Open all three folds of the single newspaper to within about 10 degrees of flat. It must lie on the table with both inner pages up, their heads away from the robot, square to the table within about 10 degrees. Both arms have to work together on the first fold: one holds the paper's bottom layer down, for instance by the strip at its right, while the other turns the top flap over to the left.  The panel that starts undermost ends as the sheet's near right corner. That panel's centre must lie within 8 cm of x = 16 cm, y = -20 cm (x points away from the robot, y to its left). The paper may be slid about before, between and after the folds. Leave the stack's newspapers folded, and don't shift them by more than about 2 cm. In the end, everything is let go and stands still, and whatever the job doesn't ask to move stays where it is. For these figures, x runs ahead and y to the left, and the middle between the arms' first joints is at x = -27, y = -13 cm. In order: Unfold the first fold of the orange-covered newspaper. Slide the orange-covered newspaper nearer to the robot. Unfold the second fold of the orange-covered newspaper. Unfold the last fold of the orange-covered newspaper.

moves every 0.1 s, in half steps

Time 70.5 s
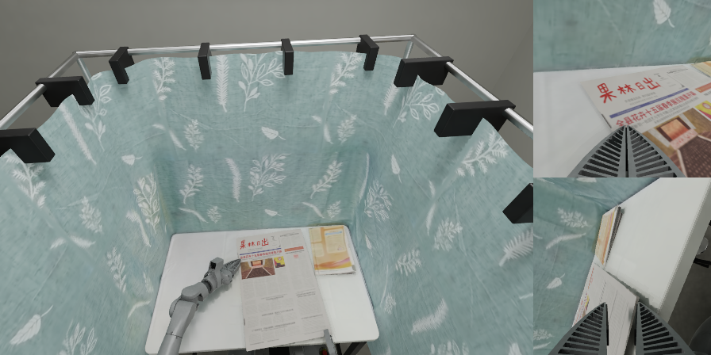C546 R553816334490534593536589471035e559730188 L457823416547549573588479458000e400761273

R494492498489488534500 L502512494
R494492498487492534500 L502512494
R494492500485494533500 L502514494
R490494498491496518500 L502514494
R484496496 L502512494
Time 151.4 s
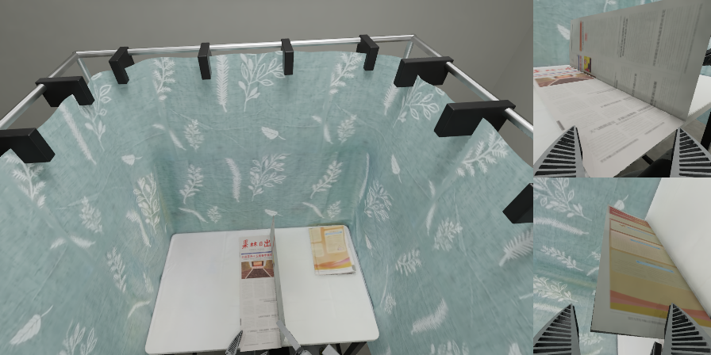C546 R506785331443520580532595500112e561729187 L479823326558527577581494441119e415745198

R483536483519494471491 L500516494
R483552483519492471483 L500514496
R484558485519492471487 L500514496
R487562489522492470478 L500514494
R492560493523492472484 L500514494
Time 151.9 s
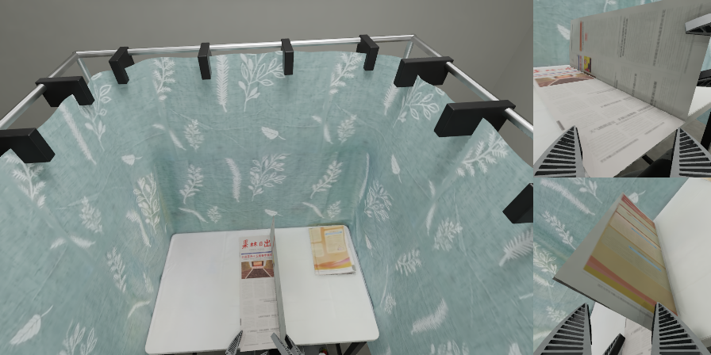C546 R503799327443520580556580520077e561732188 L479823326558527577581494441119e415745198

R494536498513496483494 L500516496
R496528499514496490482 L500514496
R500534496519496488482 L500514494
R503538497519496488492 L500516494
R502522501513498494500 L500514496
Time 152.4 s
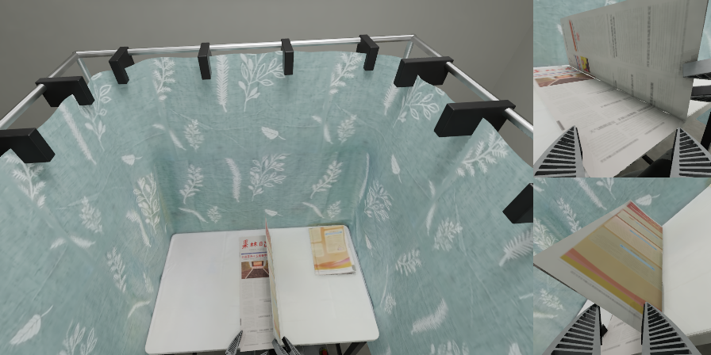C546 R502807326442514580563570533054e561739191 L479823326558527577581494441119e415745198

R503518503510500495481 L500514496
R503518503512498496481 L500516494
R503520503510498495492 L500516494
R503518503508500497500 L500514496
R501514503508500497500 L500514496
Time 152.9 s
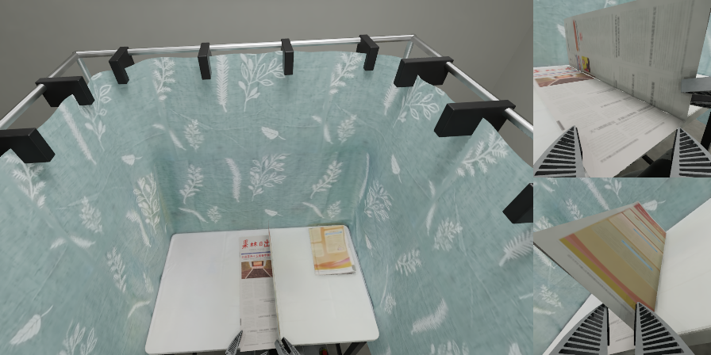C546 R503810326442509581565566539033e560745194 L479823326558527577581494441119e415745198

R501514503508500497500 L500516494
R501512503510498497500 L500514494
R501512503508498497500 L500514496
R501508503 L500514496
R499504502 L500514494
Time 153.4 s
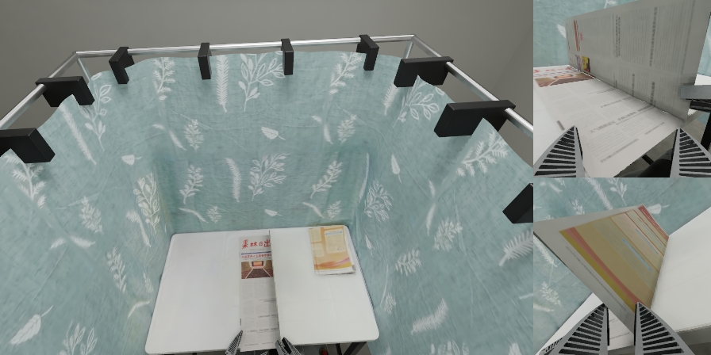C546 R504812326442505581565562543033e559748197 L479823326558527577581494441119e415745198

L500516494
L500516496
L500514496
L500514494
L500514494
L500514496
R500502500500500506500 L500514494
R500500500498500512500 L500514494
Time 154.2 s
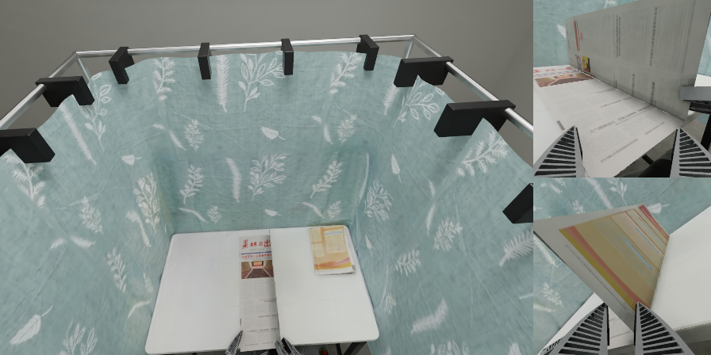C546 R503813326441505581564563543033e559749197 L479823326558527577581494441119e415745198

R502498501499502515500 L500514494
R500500500499500515500 L500514494
R501500503499500508500 L500514496
L500514494
L500514494
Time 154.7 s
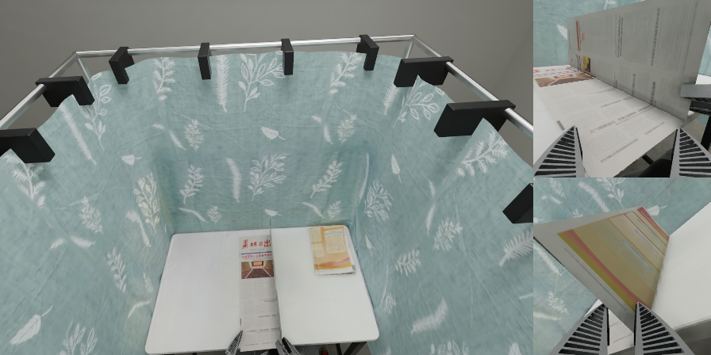C546 R504813326442500581559568543033e559751198 L479823326558527577581495441119e415745198

L500514494
L500514494
L500514494
L500516494
L500514494
L500514494
L500514494
R498498499499500504500 L500514494
R498500499499500508500 L500514494
R496500499500500511500 L500514494
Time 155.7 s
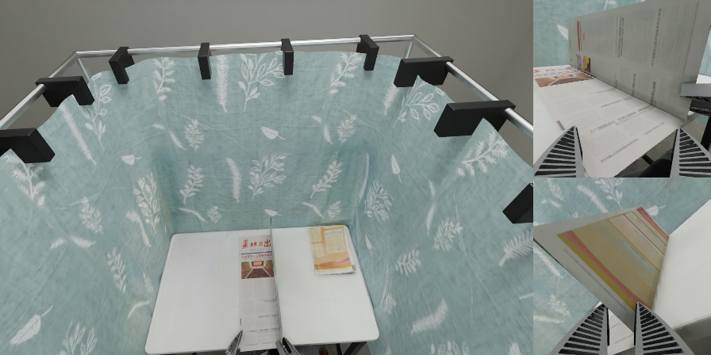C546 R504812326442498581557571542034e559751199 L479823326558527577581495441119e415745198

R494502498498500512500 L500514494
R494502498497500507500 L500516494
R493502497 L500514494
R493502497 L500514494
R493502497 L500514494
R493502497 L500514494
R493502497 L500516494
R493502497 L500516494
R493502497 L500514494
R493502497 L500514494
R493502497 L500514494
R493500497497500503500 L500514494
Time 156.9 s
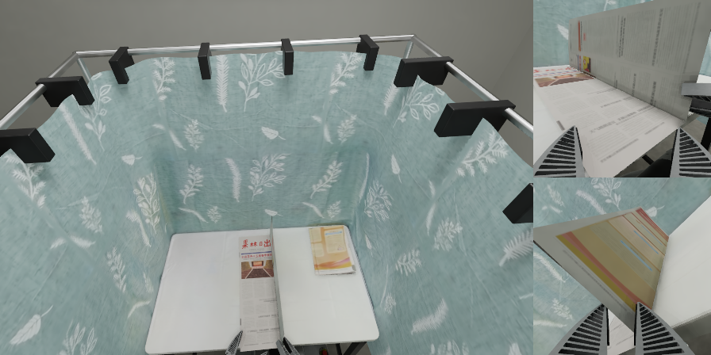C546 R504812326442497581554573541034e559752199 L479823326558527577581495441119e415745198

R493498497492498505500 L500516494
R491496496489498507506 L500516494
R489496494489498507505 L500516494
R490498492492500505507 L500516494
R490496492492500505505 L500514494
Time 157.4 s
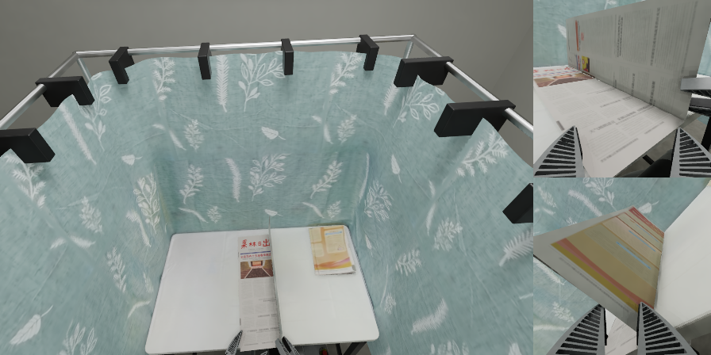C546 R504811327442500581551577537041e560750198 L479823326558527577581495441119e415745198

R492498493492500505506 L500514494
R492498493492500503500 L500514494
R491498495492498503506 L500516494
R491496495492498503505 L500516494
R492498493495500502505 L500514494
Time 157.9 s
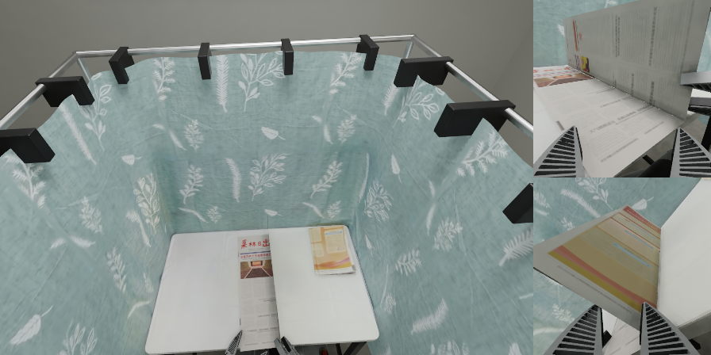C546 R503810327442503581549581532050e561748196 L479823326558527577581495441119e415745198

R494500493 L500514494
R494502493 L500514494
R496502494 L500514494
R496502494 L501516492
R496502494 L501514492
R495502496 L500514494
R497502497 L500514494
R497502497 L500514494
R497502497 L500514494
R497502497 L500514494
R497502497 L500514494
R497502497 L500514494
R497502497500498500507 L500514494
R497502497500498500507 L500514494
R497502497500500500505 L500514494
